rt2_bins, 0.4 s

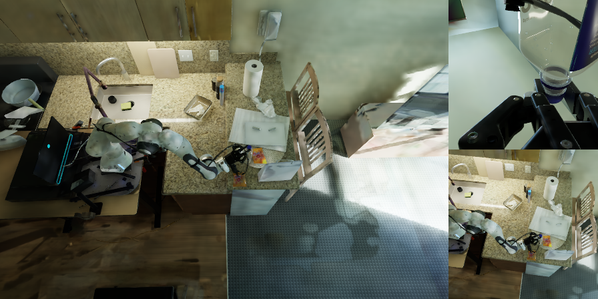R 874 -154 293, 90 24 37, -26 97 0, 29. Camera 601 -813 1644, 8 45 -89, 99 -17 0

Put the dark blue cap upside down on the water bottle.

0 127 128 129 127 130 128 102
